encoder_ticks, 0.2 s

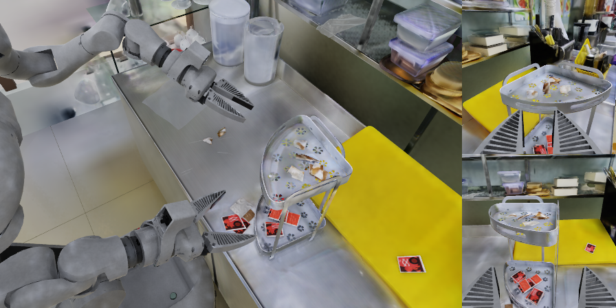R joints -129 4 7 -162 6 -16 6, 330 -258 318, 92 0 -38, -2 -100 -3, 119. L joints 42 41 12 -137 -42 55 -21, 499 -41 385, 49 -78 -39, -85 -52 -1, 43. Camera 126 -553 983, 34 53 -78, 84 -54 0
581,2097,2130,200,2114,1867,2116,119,2531,2519,2185,485,1567,2672,1812,43

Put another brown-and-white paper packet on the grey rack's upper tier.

581,2097,2130,200,2114,1867,2116,119,2670,2507,2145,452,1600,2662,1917,44
